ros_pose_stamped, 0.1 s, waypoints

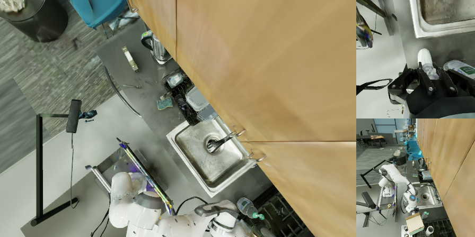R 330 -509 237, 1 -1 -100, 96 -28 1, 33. Camera 414 11 1367, 10 10 -99, 73 -69 1
pose: {position: {x: 0.3302, y: -0.5090, z: 0.2366}, orientation: {x: 0.799, y: 0.601, z: 0.001, w: 0.007}}
gripper: {position: 0.0327}

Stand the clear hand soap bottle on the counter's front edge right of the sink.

pose: {position: {x: 0.3345, y: -0.5094, z: 0.2357}, orientation: {x: 0.794, y: 0.608, z: 0.000, w: 0.000}}
gripper: {position: 0.0000}
